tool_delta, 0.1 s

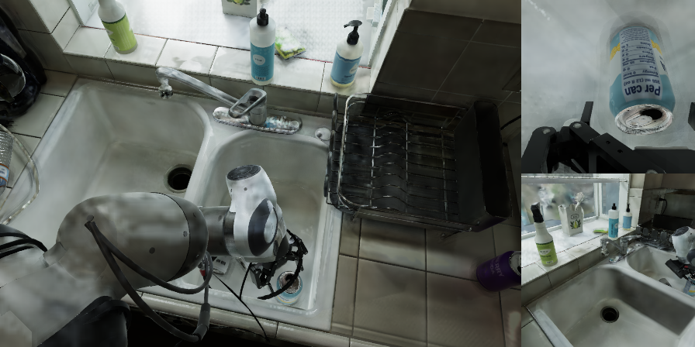R 63 906 182, 28 85 -44, 81 4 59, 88. Camera 828, 0 88 47, 100 0 0

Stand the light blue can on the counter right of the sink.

R504507522498501501500
